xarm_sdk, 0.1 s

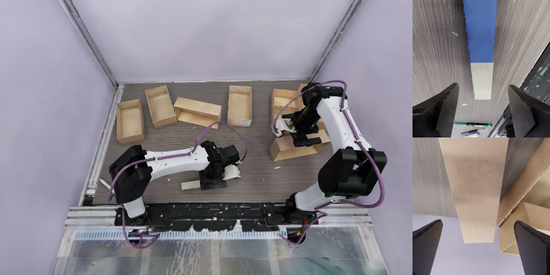R 283 -359 161, 0 3 -100, 98 18 1, 89. L 133 44 57, 0 -1 -100, -99 -12 0, 60. Camera -113 16 856, 49 2 -87, 0 -100 -3
right.set_servo_cartesian([283.1, -359.4, 160.6, 179.6, -1.5, 100.5])
right.set_gripper_position(850)
left.set_servo_cartesian([132.5, 44.0, 57.5, -179.9, -0.8, -82.8])
left.set_gripper_position(577)

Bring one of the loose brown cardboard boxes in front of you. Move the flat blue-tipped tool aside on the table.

right.set_servo_cartesian([279.3, -359.3, 159.3, 180.7, -1.8, 100.4])
left.set_servo_cartesian([131.6, 46.7, 57.3, -180.3, 0.5, -82.7])
left.set_gripper_position(569)
